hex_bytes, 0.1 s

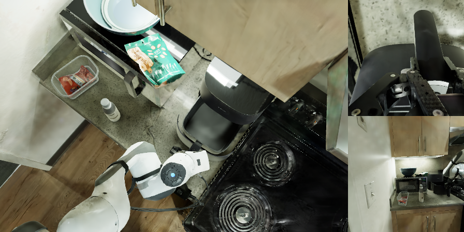R 67 1250 164, 19 94 27, -83 1 56, 34. Camera 1373, 0 97 25, 100 0 0

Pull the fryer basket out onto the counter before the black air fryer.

8948017C5800800800FFF
